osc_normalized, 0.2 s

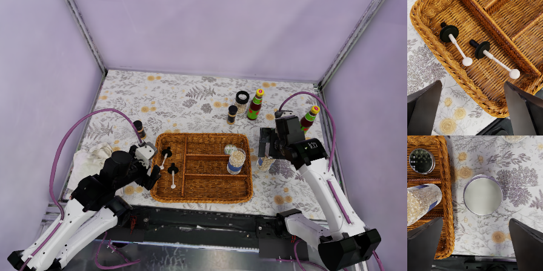R 242 -240 196, 57 2 -82, 2 -100 -2, 81. L 156 195 161, 65 -50 -58, -61 -79 0, 76. Camera -156 2 990, 49 2 -87, 6 -100 2

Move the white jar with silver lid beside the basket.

[-0.029, -0.032, -0.032, 0.003, -0.024, -0.002, -0.92, 0.000, 0.000, 0.000, 0.000, 0.000, 0.000, -0.79]
